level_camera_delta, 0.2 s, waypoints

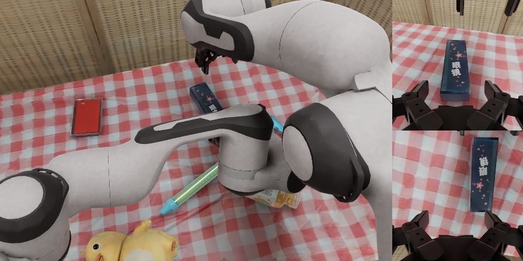R 67 749 655, 0 100 0, -89 0 -45, 85. L 79 808 509, -37 56 74, 89 -1 45, 85. Camera 867, 0 86 51, 100 0 0

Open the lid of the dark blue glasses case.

L496500501499501501500
